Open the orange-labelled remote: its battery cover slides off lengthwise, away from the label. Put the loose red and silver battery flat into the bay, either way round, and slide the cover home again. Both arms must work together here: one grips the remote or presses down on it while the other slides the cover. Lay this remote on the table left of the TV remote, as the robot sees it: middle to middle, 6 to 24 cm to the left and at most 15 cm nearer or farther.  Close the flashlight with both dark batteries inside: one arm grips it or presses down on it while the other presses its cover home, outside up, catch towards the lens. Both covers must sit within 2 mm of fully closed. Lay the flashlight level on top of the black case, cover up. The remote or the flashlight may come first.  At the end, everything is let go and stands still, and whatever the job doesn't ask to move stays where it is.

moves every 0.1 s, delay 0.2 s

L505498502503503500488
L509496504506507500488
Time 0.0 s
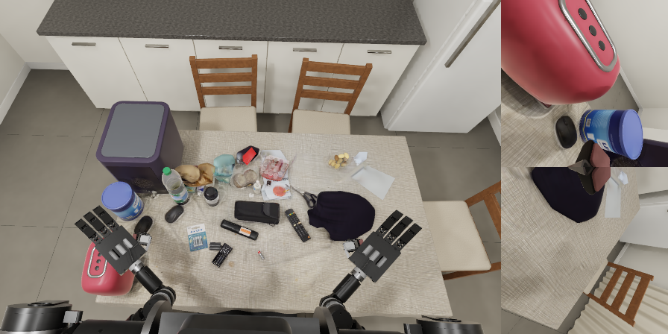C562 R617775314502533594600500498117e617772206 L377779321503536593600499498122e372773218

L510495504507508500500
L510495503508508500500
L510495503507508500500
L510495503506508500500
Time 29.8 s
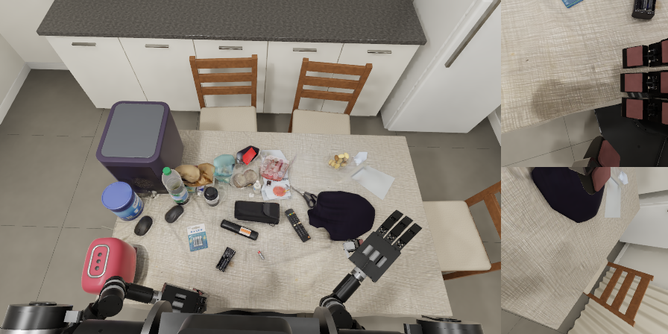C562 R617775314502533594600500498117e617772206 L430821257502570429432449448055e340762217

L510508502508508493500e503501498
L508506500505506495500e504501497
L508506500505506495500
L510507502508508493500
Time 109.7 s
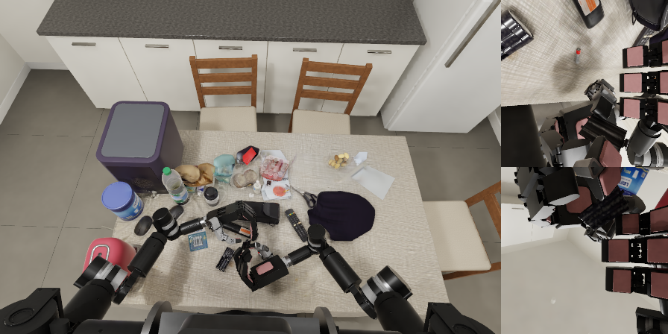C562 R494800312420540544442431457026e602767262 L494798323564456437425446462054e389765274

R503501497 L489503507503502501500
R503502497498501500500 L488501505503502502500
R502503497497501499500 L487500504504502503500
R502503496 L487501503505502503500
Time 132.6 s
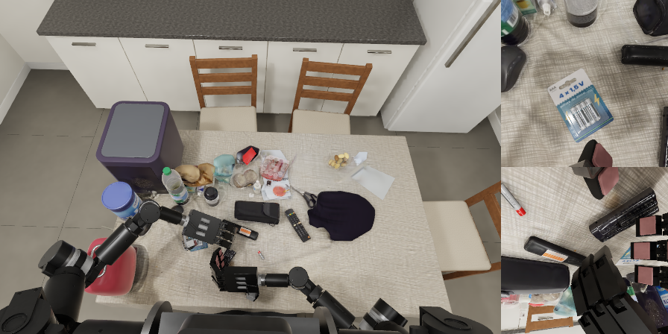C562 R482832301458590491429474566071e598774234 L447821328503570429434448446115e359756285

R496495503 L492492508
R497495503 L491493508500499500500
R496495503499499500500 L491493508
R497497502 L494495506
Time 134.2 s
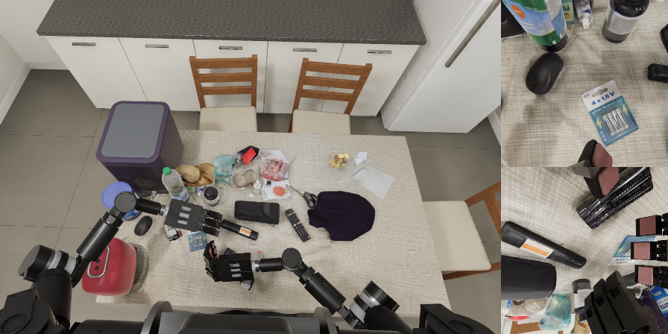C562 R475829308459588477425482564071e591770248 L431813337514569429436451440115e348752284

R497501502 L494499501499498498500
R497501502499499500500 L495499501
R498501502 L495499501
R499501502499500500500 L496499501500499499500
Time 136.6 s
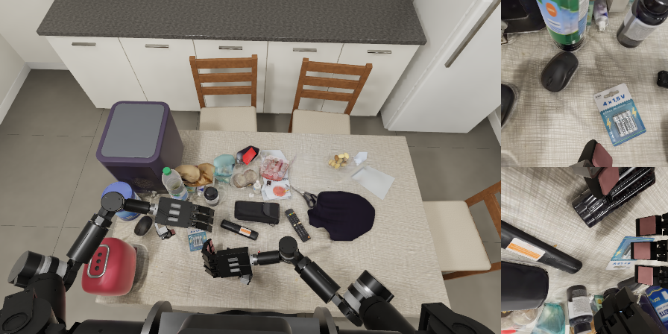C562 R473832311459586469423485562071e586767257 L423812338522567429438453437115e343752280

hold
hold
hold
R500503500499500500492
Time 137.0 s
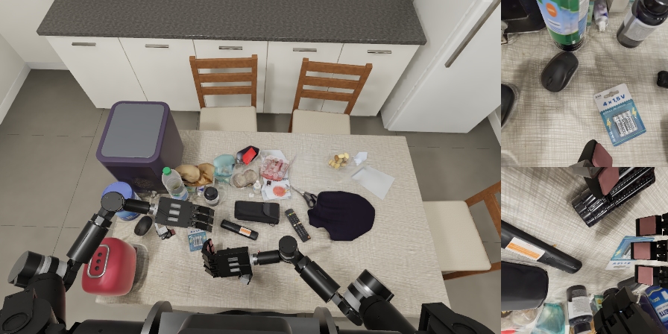C562 R473832311459586469423485562071e586767257 L423812338522567429438453437115e343752280

R500505499499500500492
R500505499
R500505500
R500505500
R500503500
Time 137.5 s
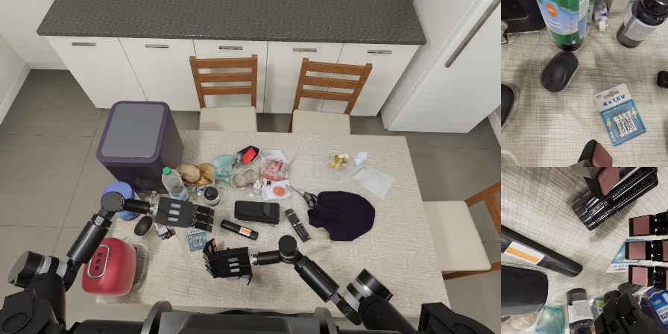C562 R473834310459586469423486562063e585766257 L423812338522567429438453437115e343752280

R500502500
R500503500
R500504499
R500503499
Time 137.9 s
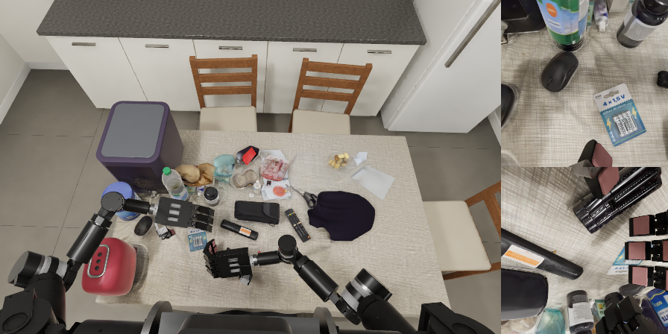C562 R473835310459586468423486562063e584766258 L423812338522567429438453437115e343752280

R500502500
R500502500
R500502500
R500502500
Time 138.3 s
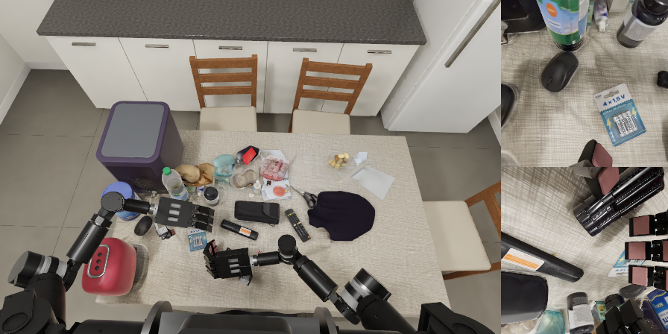C562 R473837310459586468423486562063e584766258 L423812338522567429438453437115e343752280

R500502500
R500502500
hold
R500502500
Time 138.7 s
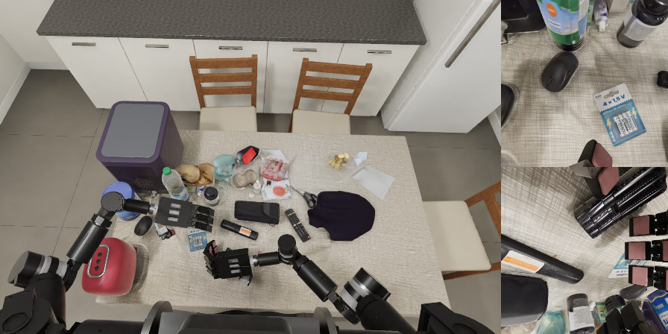C562 R473837310459586468423486562063e583765258 L423812338522567429438453437115e343752280

R500502500
R500502500
R500502500
R500502500
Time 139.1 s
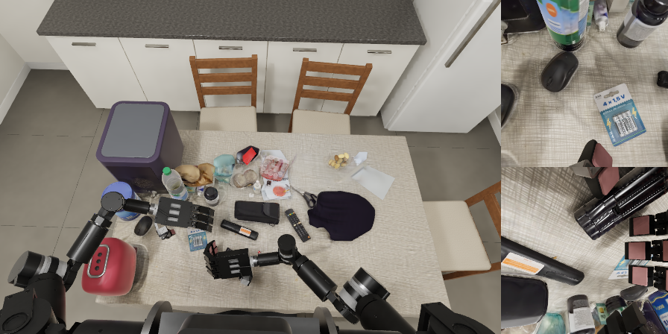C562 R473838310459586468423486562063e583765258 L423812338522567429438453437115e343752280

hold
hold
hold
hold
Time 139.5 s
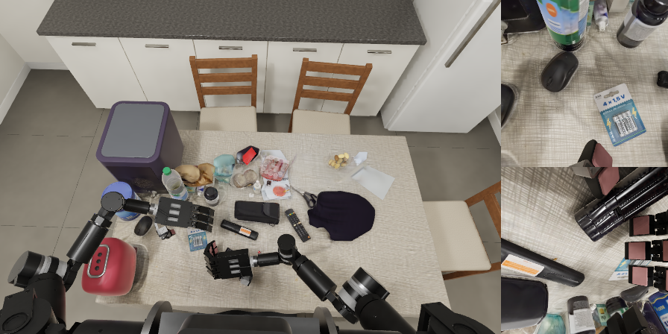C562 R473839310459586468423486562063e582765258 L423812338522567429438453437115e343752280

hold
R500500500500500500466
R500500500500500500466
hold
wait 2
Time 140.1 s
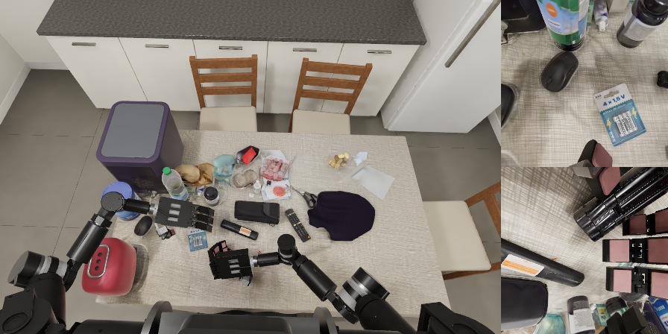C562 R473839310459586468423486562029e582765258 L423812338522567429438453437115e343752280

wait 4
R501492503
R502484506500502500500
R506478513501505500500
R509474518501507500500
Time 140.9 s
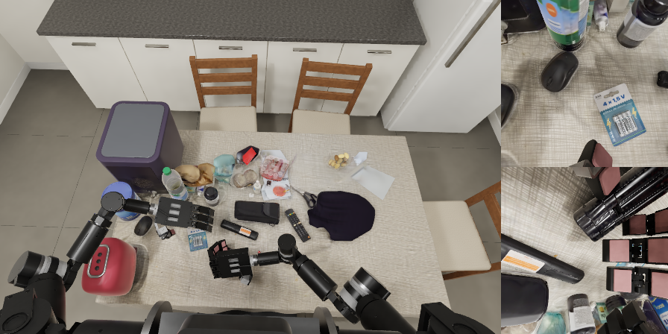C562 R473836311459585468423486562029e584765258 L423812338522567429438453437115e343752280

R512472525500511500500
R515470531500514500500
R512480523501510500500
R507492513501505500500
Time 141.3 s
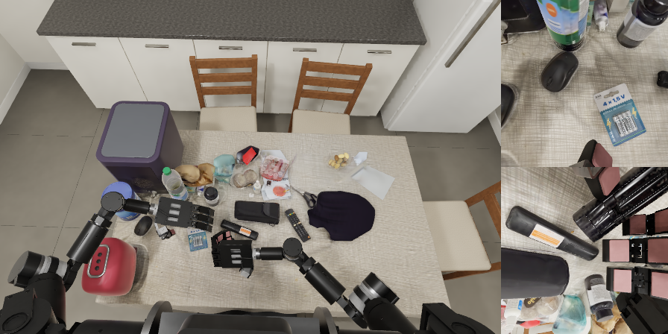C562 R478825320455585474433487573029e591768255 L423812338522567429438453437115e343752280

R505495511500504500500
R505494511500505500500
R505494511501505500500
R506495511501504500500
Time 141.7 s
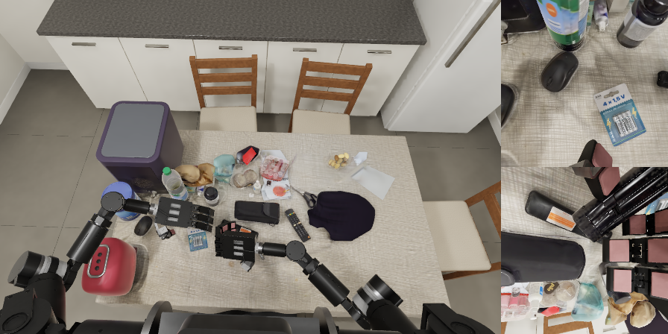C562 R481820327453586479441486579029e594769254 L423812338522567429438453437115e343752280

R506495511500504500500e504500503
R503497506
R503499507500502500500
R505498511500504500500
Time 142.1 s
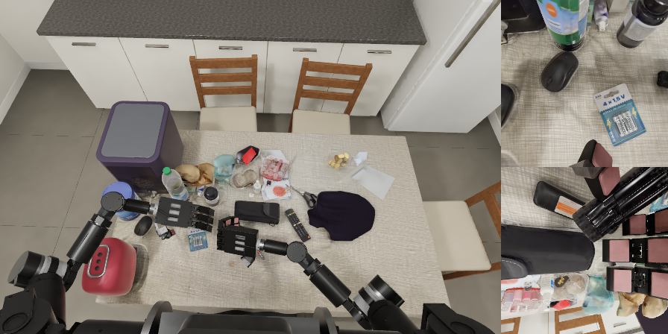C562 R484818331451586483446486583029e595769254 L423812338522567429438453437115e343752280

R506498512500505500500
R506499511500505500500
R506498512500504500500
R505498512500504500500
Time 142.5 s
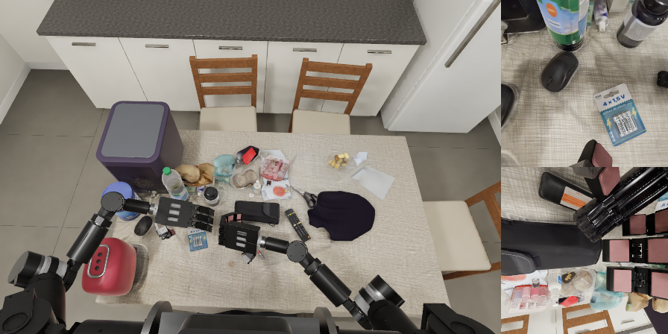C562 R486817336450586486451486586029e595769254 L423812338522567429438453437115e343752280

R505498512500505500500
R503499507
R503500507500502500500
R505500511500504500500
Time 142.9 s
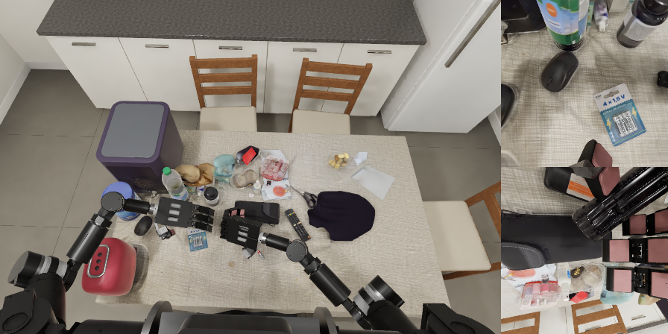C562 R489816341450586489457486589029e594769254 L423812338522567429438453437115e343752280

R506500512500505500500
R506501512500504500500
R505501512500504500500
R505500512500504500500
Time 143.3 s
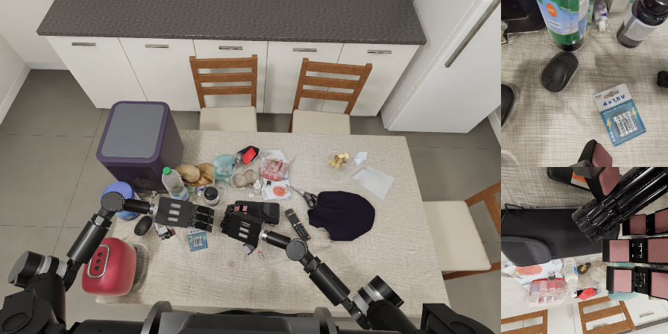C562 R491816345449586492462486591029e593769254 L423812338522567429438453437115e343752280

R505500511500504500500
R504500510500504500500
R504500510500503500500
R505500511500504500500
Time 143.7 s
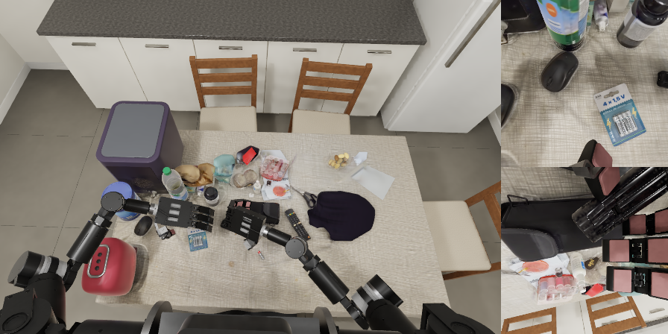C562 R494817350449586495467486593029e592768255 L423812338522567429438453437115e343752280

R506500511500504500500
R505501510500503500500
R504501510500504500500
R503500508500503500500
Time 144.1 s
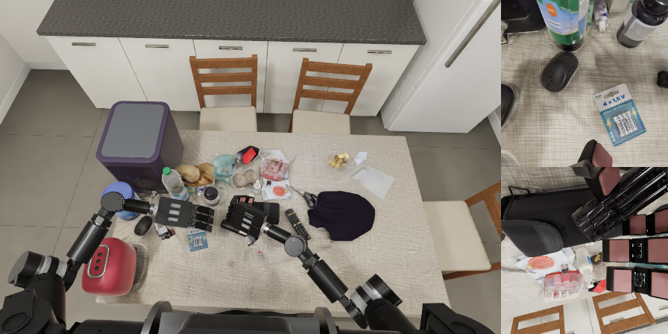C562 R496817355449586498473486595029e591768255 L423812338522567429438453437115e343752280

R503500507500502500500
R503500507500503500500
R503500506
R501500503
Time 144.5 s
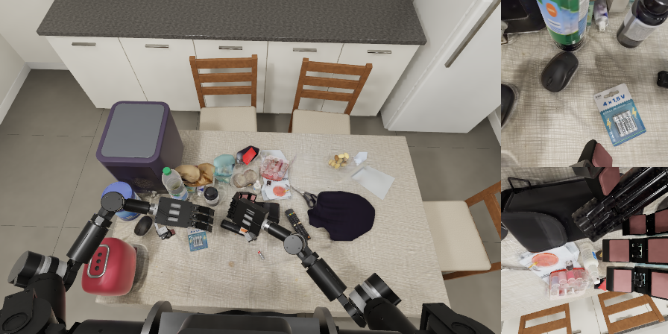C562 R498817359449586501478486596029e590767256 L423812338522567429438453437115e343752280

R502500504500502500500
R502500505
R501500504500501500500e502499504
R502500504
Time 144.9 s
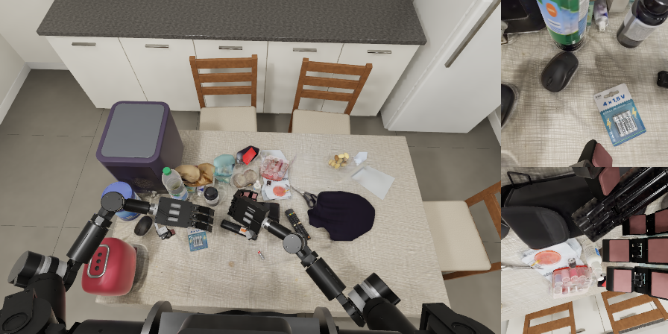C562 R499817361449586502480486597029e589767256 L423812338522567429438453437115e343752280

R502501503500501500500
R502501503
R501500503500501500500
R501500503
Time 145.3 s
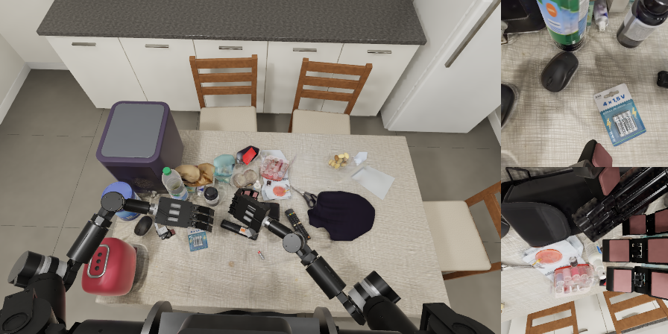C562 R500817362448586503482486597029e589767258 L423812338522567429438453437115e343752280

R501500502500501500500
R501500502
R501500502500501500500
R501500502
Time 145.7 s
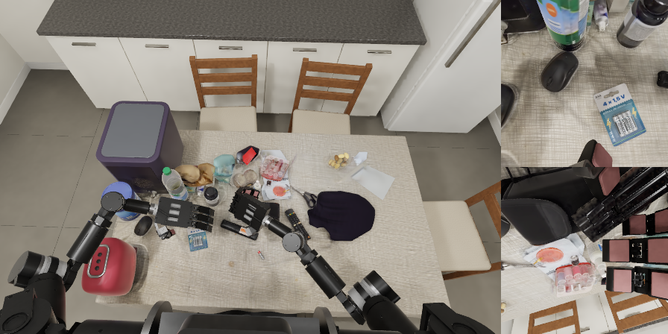C562 R501817364449586504483486598029e589766258 L423812338522567429438453437115e343752280

R500500501
R501500502500501500500
R501500502
R500500502
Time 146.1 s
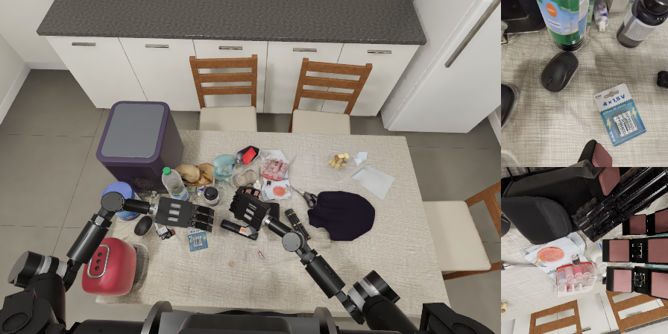C562 R501817365449586504485486598029e589766258 L423812338522567429438453437115e343752280

R501500502500501500500
R501500502
R500501501
hold
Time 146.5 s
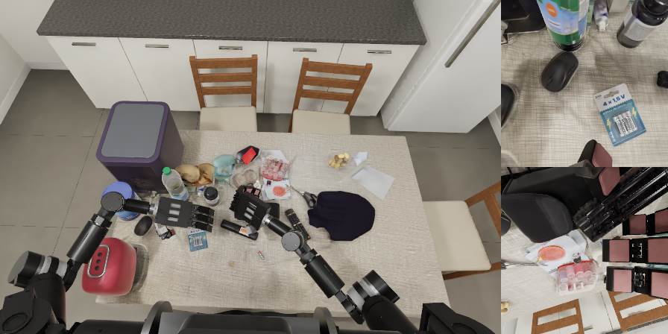C562 R501817365449586505486486598029e588766258 L423812338522567429438453437115e343752280

hold
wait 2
R501502500
R501504500
R500504500
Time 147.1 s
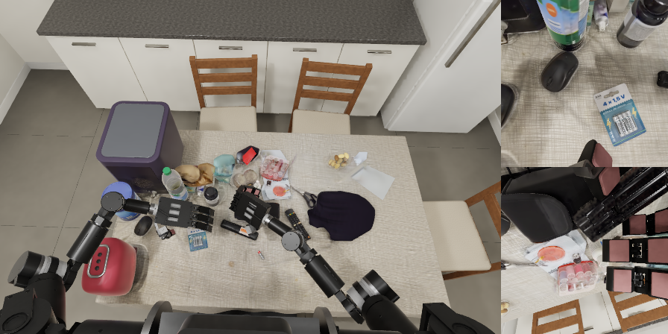C562 R501817366449586505486486598029e588766259 L423812338522567429438453437115e343752280

R500504500
R500504501
R500503501
R500502500
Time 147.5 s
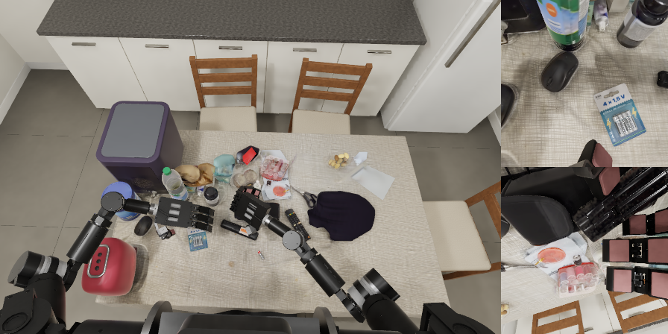C562 R501819366449586505486486598029e589766260 L423812338522567429438453437115e343752280

R500502500
R500503500
R500503500
R501502500
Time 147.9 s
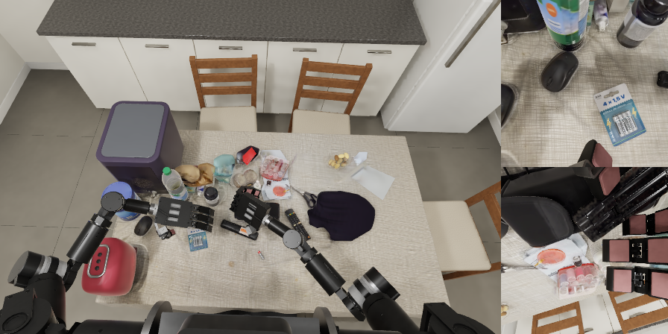C562 R501820366449586505486486598029e590766261 L423812338522567429438453437115e343752280

R501502500
R500503500
R500503500
R500502500
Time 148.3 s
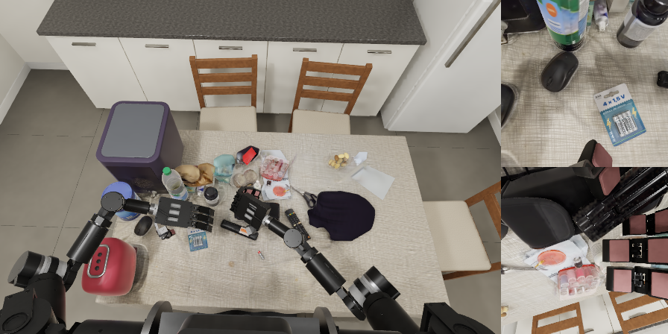C562 R502821366449586505486486598029e590766261 L423812338522567429438453437115e343752280

R500502500
R500502500
R500502500
hold
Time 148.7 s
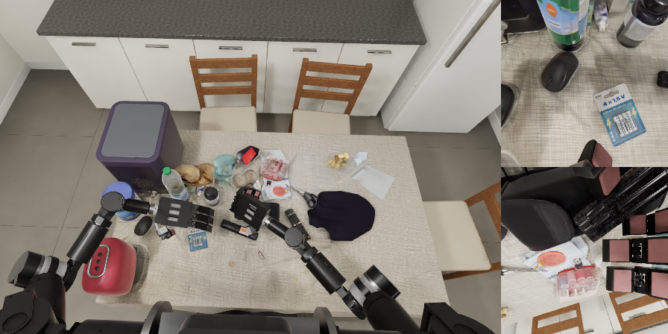C562 R502822366449586505486486598029e590765262 L423812338522567429438453437115e343752280

hold
hold
hold
R500500500500501500540
R500500500500501500540
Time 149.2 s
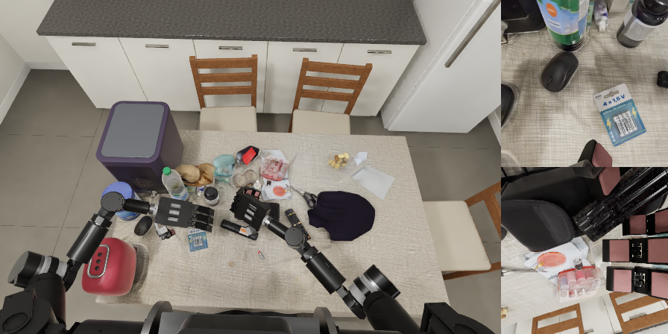C562 R502822366449586505486486598029e590765262 L423812338522567429438453437115e343752280

R499500500500500500540
R500501500500500500540
R500500500500500500523
R500500500500500500508
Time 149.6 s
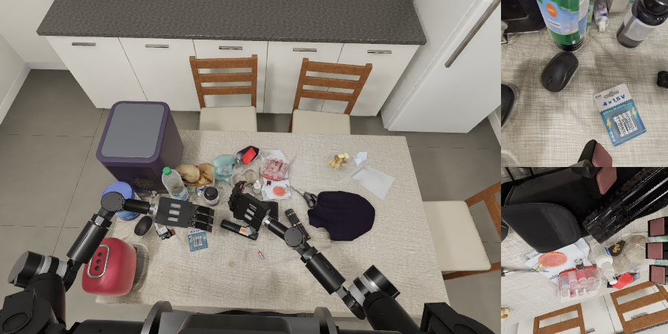C562 R502823366449586506487486598097e590765262 L423812338522567429438453437115e343752280

hold
hold
hold
hold
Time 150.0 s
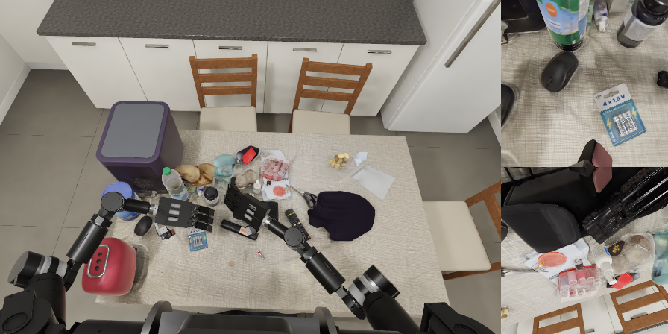C562 R502823366449586506487486598113e590765262 L423812338522567429438453437115e343752280

R500498500
R500497500
R501490498499500500500
R502483496497501501500
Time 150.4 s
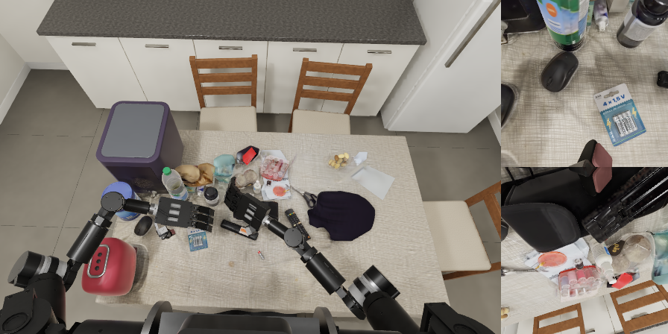C562 R502822366449586506487486598113e590766261 L423812338522567429438453437115e343752280

R504480489495502502500
R505480482493504504500
R504488484494504504500
R502496486495502503500
